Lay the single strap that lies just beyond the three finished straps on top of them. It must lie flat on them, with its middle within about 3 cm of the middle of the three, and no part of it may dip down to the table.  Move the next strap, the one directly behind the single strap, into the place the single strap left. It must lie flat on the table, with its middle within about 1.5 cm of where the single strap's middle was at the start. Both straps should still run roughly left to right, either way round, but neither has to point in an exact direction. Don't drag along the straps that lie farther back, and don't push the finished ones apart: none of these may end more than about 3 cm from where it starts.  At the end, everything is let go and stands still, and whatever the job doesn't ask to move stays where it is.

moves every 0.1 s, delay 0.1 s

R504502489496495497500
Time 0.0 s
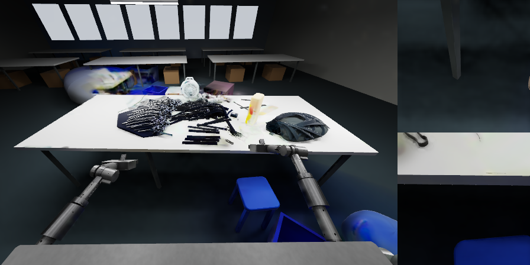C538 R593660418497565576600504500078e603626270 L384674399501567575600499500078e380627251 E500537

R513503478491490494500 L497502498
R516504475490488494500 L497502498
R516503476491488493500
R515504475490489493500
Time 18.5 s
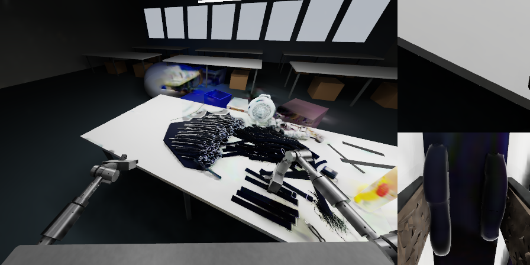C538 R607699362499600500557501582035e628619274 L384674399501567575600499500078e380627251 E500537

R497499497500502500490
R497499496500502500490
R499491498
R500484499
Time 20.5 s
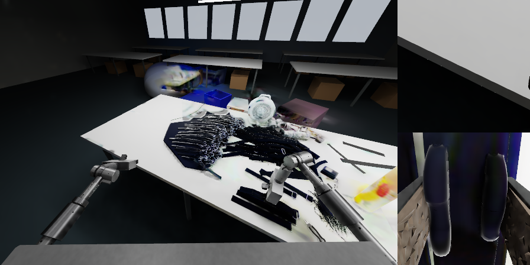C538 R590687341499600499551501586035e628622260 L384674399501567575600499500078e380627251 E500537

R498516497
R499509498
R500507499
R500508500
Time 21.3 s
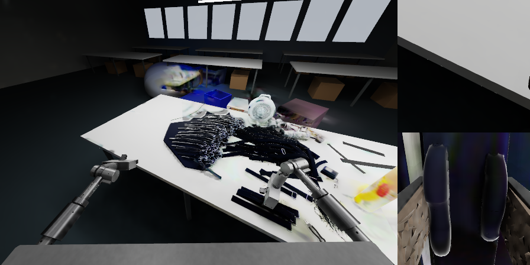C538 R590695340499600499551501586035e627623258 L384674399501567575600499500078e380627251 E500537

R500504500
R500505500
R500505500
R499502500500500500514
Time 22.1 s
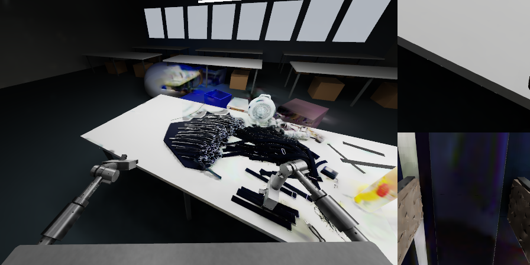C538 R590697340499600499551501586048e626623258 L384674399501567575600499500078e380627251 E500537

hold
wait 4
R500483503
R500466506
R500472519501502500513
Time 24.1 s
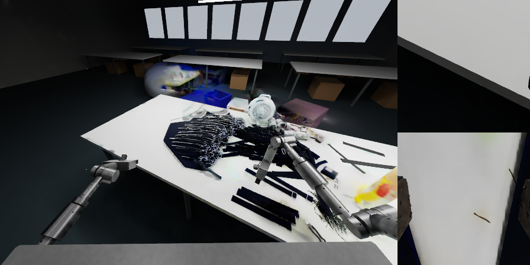C538 R590685375499600500560501580060e618616290 L384674399501567575600499500078e380627251 E500537

R501506528
R500506528500502500500
R499504523
R499505516500501500500
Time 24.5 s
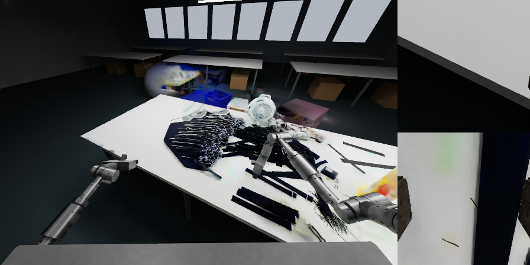C538 R590689385500600499563501578060e615613297 L384674399501567575600499500078e380627251 E500537

R500507511
R500507509
R500506507
R500505506
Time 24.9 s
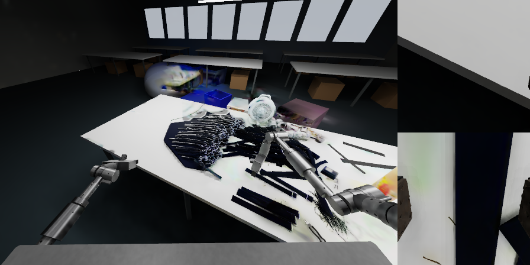C538 R591691389500600499563501577060e613611302 L384674399501567575600499500078e380627251 E500537

R500504505
R500503504
R500503503
R500503503500501500500
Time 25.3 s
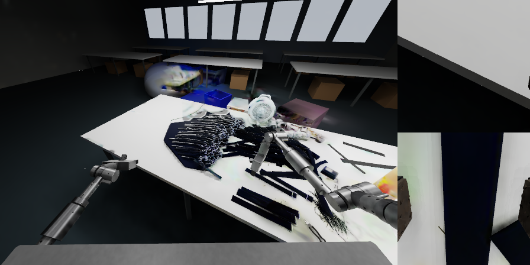C538 R591693391500600499563501577060e612610303 L384674399501567575600499500078e380627251 E500537

R500503504
R499502503
hold
hold
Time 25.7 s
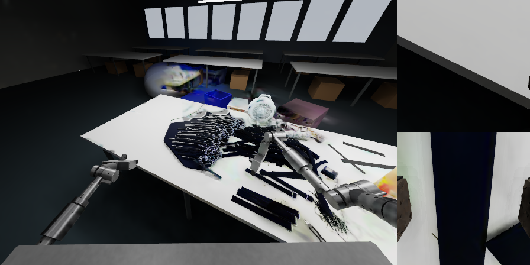C538 R591694392500600499564500577060e611609304 L384674399501567575600499500078e380627251 E500537

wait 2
R499504499
R499508498500501500500
R499508497
R499507498500501501500
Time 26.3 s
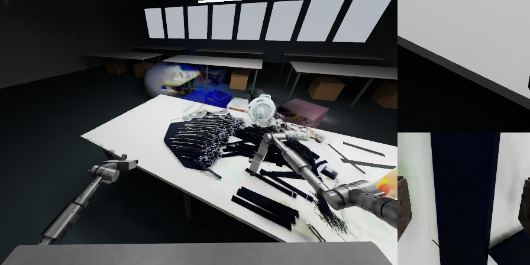C538 R590696392500600500564500577060e611610304 L384674399501567575600499500078e380627251 E500537

R499505499
R499504499
R500504500
R500505500
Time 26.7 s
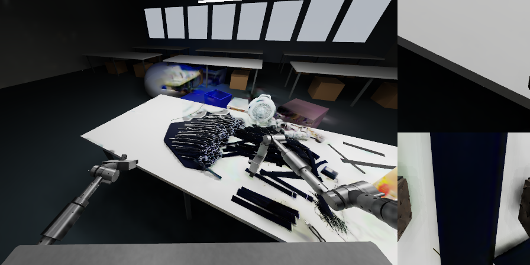C538 R591698392499600500565501576060e610610304 L384674399501567575600499500078e380627251 E500537

R500505500
R500503500
hold
hold
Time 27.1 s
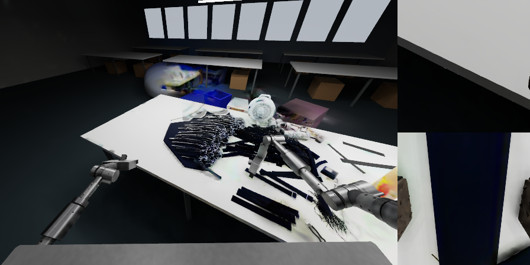C538 R590699392499600500565501576060e610610304 L384674399501567575600499500078e380627251 E500537

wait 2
R499501500
R499502500
R500501500500500499460
R500500501500500499460
R501502498500500500479
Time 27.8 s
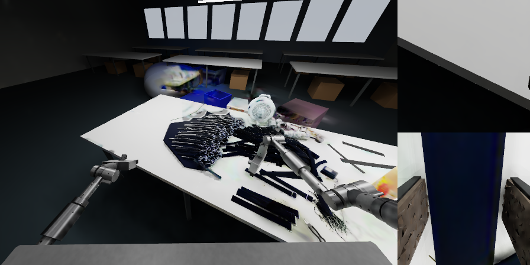C538 R590699392500600500565500576035e610610304 L384674399501567575600499500078e380627251 E500537

R500499499500500500486
R500500499500500500486
R500500500500500500486
R500497500
R500494500
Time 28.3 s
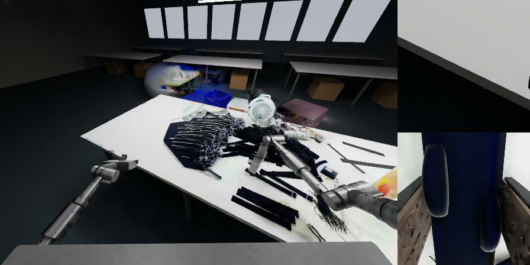C538 R590699392500600500565500576035e610610303 L384674399501567575600499500078e380627251 E500537

R497495495
R494497490
R494499486
R494500485
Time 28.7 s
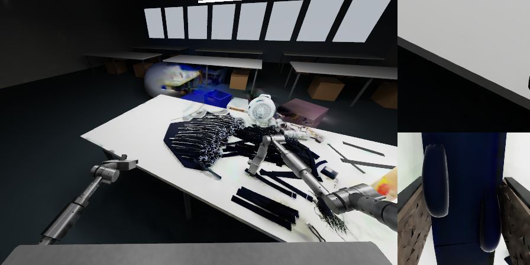C538 R588697389499600501565500576035e611612301 L384674399501567575600499500078e380627251 E500537

R495501487500499500490
R498501491
R500501493
R500501493
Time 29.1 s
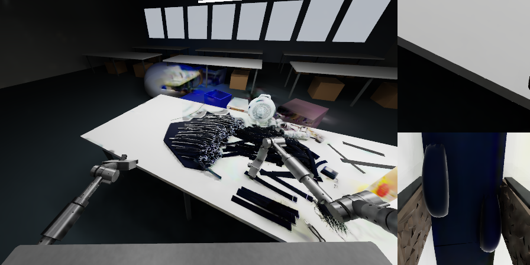C538 R587697385499600501565500576035e611614297 L384674399501567575600499500078e380627251 E500537

R500501493
R500501494
R500501495
R500501495
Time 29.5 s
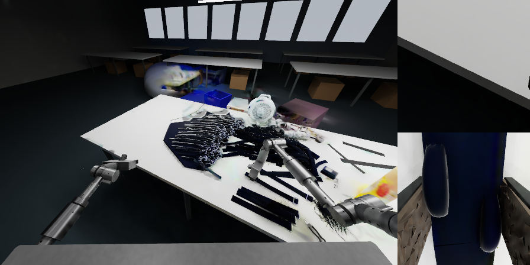C538 R587698382500600501565500576035e612616294 L384674399501567575600499500078e380627251 E500537

R500500495500499500490
R500500496
R500500498
hold
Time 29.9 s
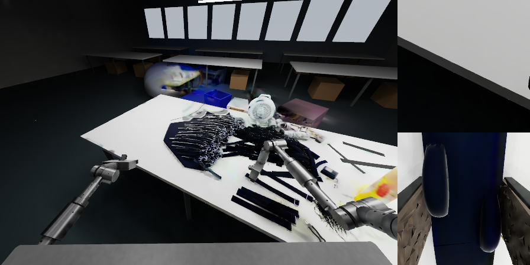C538 R587698381500600501564500577035e613616293 L384674399501567575600499500078e380627251 E500537

hold
hold
R500500500500500500515
R500500500500500500515
hold
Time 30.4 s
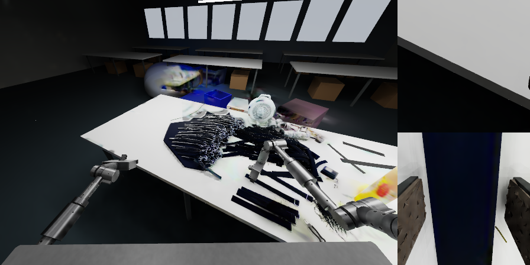C538 R587698381500600501564500577049e613616293 L384674399501567575600499500078e380627251 E500537

hold
hold
hold
R500488499
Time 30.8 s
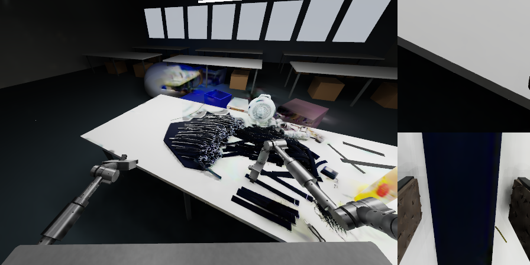C538 R587698381500600501564500577049e613616293 L384674399501567575600499500078e380627251 E500537

R501476498
R502467492
R503461486
R504462480
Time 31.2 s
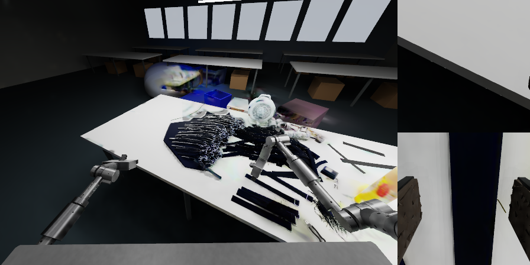C538 R587684377500600500563500577049e616617290 L384674399501567575600499500078e380627251 E500537

R505465475
R505472474
R504477476
R503488486
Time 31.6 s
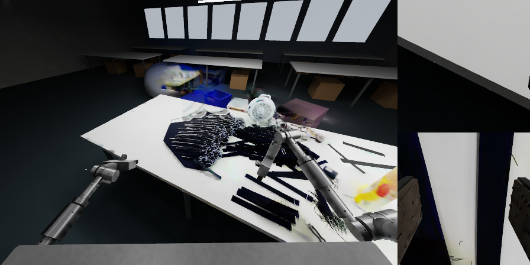C538 R589671366499600500563500577049e620618285 L384674399501567575600499500078e380627251 E500537

R501498497
hold
hold
hold
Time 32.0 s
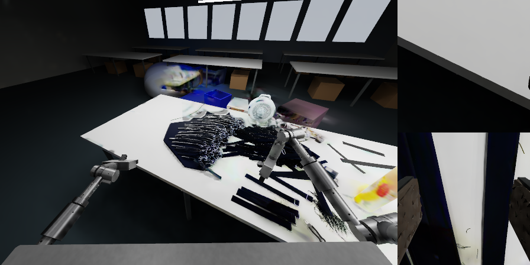C538 R589670365500600500563500577049e621618284 L384674399501567575600499500078e380627251 E500537

hold
hold
hold
hold
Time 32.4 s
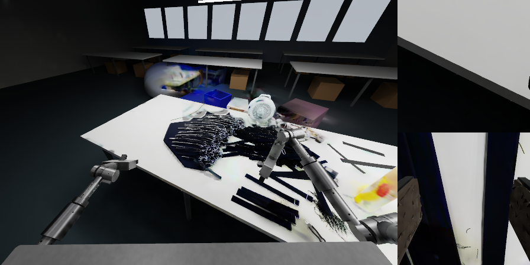C538 R589670365500600500563500577049e621618284 L384674399501567575600499500078e380627251 E500537

hold
hold
hold
hold
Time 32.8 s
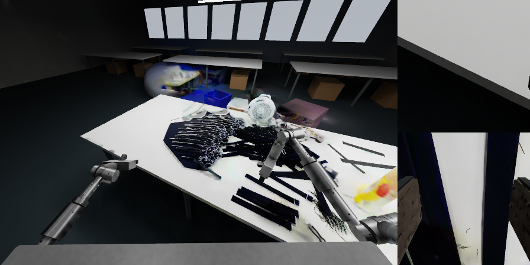C538 R589670365500600500563500577049e621618284 L384674399501567575600499500078e380627251 E500537

hold
hold
hold
hold
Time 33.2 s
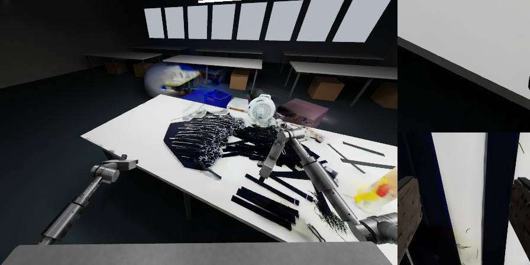C538 R589670365500600500563500577049e621618284 L384674399501567575600499500078e380627251 E500537

done
